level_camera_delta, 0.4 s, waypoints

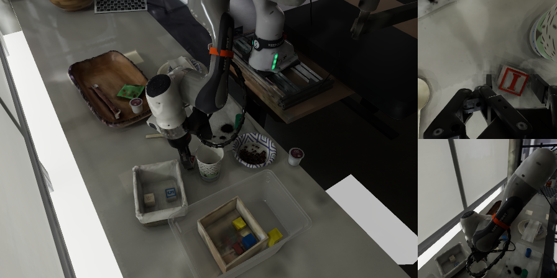R -70 850 636, 17 98 3, 18 0 -98, 57. Camera 871, 0 76 65, 100 0 0

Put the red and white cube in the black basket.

R502504498500500500496
